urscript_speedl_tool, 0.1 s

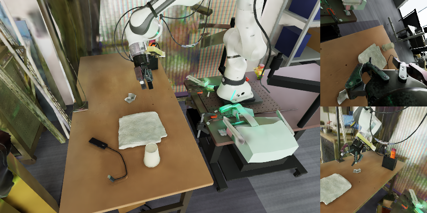R -59 576 738, 24 70 -67, -34 -58 -74, 76. Camera 764, 0 69 73, 100 0 0

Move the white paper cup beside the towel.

speedl(in_tool([-0.001, 0.075, 0.128, 0.06, 0.11, 0.55]), a=5)
rq_move(32)
